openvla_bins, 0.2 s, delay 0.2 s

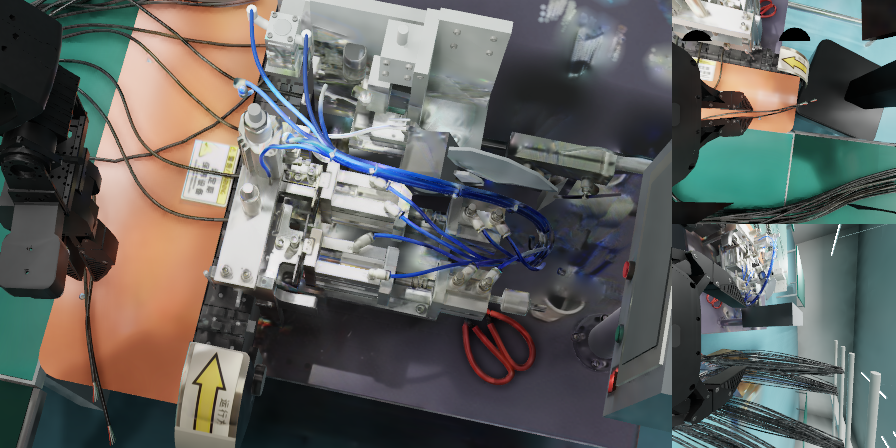R 295 280 846, 33 -81 50, 94 32 -10, 108. L -247 39 1107, 3 45 89, -100 -5 6, 12. Camera 1114, 0 -28 -96

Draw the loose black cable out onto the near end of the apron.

128 128 128 128 128 128 255 127 97 135 139 115 100 28
